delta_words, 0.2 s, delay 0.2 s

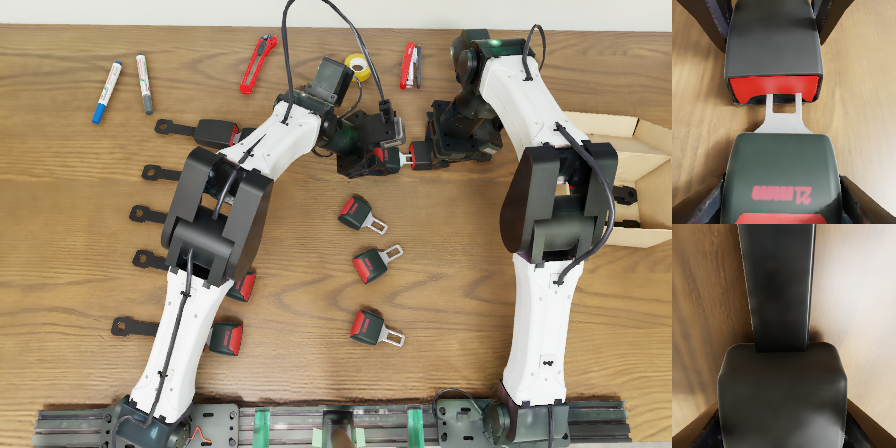R 206 764 407, -20 98 -8, 9 -6 -99, 49. L 112 770 397, 74 67 -1, 3 -5 -100, 51. Camera 788, 3 94 33, 100 -3 0

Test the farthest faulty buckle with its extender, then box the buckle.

R right 28 down 3 away 12 tipaway 2 cw 2 tipright 5 close 44 L left 27 down 4 away 18 tipaway 1 ccw 3 tipleft 2 close 42
